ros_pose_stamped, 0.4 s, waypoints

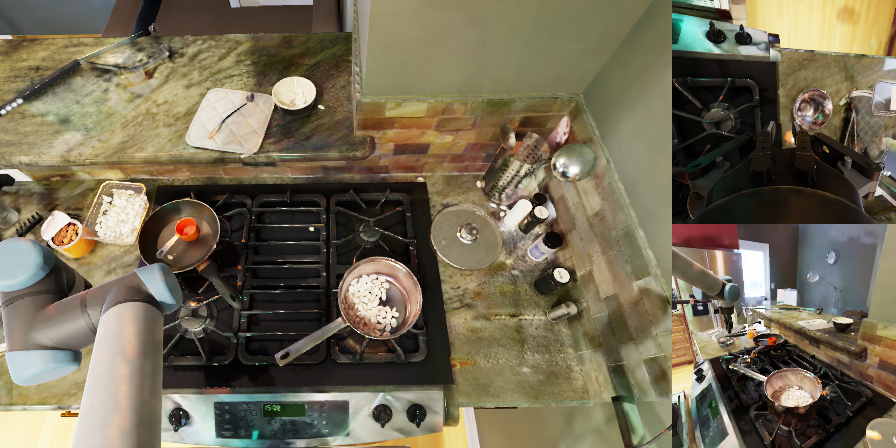R 365 367 168, 0 21 -98, 0 98 21, 28. Camera 182 -134 915, 46 0 -89, -1 -100 0
pose: {position: {x: 0.3653, y: 0.3669, z: 0.1684}, orientation: {x: 0.001, y: 0.994, z: 0.108, w: 0.000}}
gripper: {position: 0.0280}

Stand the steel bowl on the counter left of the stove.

finished: true
